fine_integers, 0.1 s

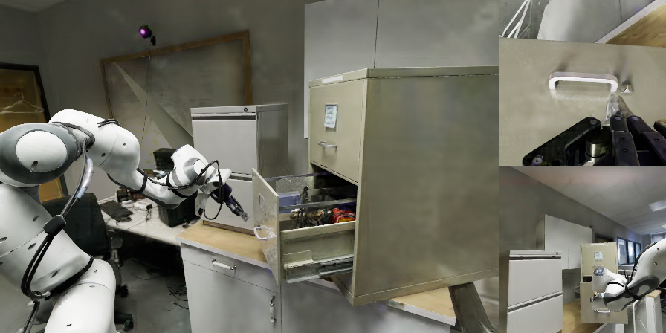R 542 -49 281, 43 -46 -78, 71 71 -3, 1. Camera -183 -552 695, 81 53 -24, 54 -84 -4
54153,-4855,28071,9470,23195,-3672,66

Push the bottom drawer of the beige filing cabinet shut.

56539,-6008,28444,9764,22684,-3572,3
